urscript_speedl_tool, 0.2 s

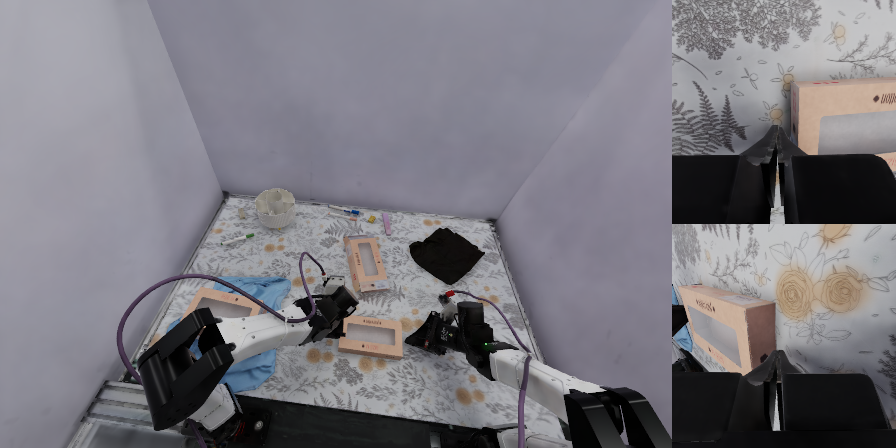R 237 780 258, -58 66 48, 72 69 -10, 0. L 22 777 286, 20 86 46, 98 -16 -14, 0. Camera 805, 2 75 66, 100 -3 0

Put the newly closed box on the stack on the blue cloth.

speedl(in_tool([-0.010, -0.028, 0.027, 0.01, -0.01, -0.01]), a=5) # right
rq_move(255) # right
speedl(in_tool([0.032, 0.089, -0.016, -0.16, 0.07, -0.06]), a=5) # left
rq_move(255) # left
